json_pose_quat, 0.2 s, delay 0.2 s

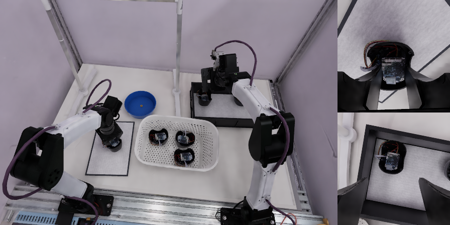R 524 -162 165, 69 18 -70, 26 -97 0, 78. L 263 263 52, 24 21 -95, 69 -72 2, 35. Camera -128 1 874, 56 3 -83, 9 -100 3
{"right": {"position": [0.524, -0.162, 0.165], "rotation": [0.049, -0.913, -0.122, -0.387], "gripper": 0.078}, "left": {"position": [0.263, 0.263, 0.052], "rotation": [0.052, -0.915, -0.369, -0.154], "gripper": 0.035}}

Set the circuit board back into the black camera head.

{"right": {"gripper": 0.077}, "left": {"position": [0.260, 0.264, 0.050], "rotation": [0.059, -0.916, -0.368, -0.147], "gripper": 0.023}}
